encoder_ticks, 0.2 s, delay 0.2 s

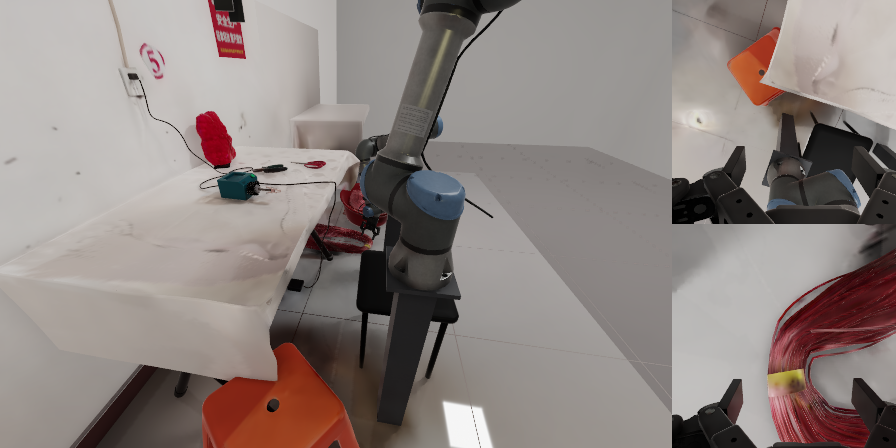R joints -140 -206 -88 14 114 -114, 158 -647 93, 21 37 -90, 87 -50 0, 87. L joints -51 -73 -79 -117 90 20, 334 512 1215, 0 0 -100, 31 -95 0, 87. Camera 121 932 1159, 14 -84 -52, -99 -16 0
451,-291,1042,2208,3342,753,87,1466,1214,1144,713,3078,2274,87

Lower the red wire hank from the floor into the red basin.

443,-323,1098,2169,3359,728,87,1466,1214,1144,713,3078,2274,87
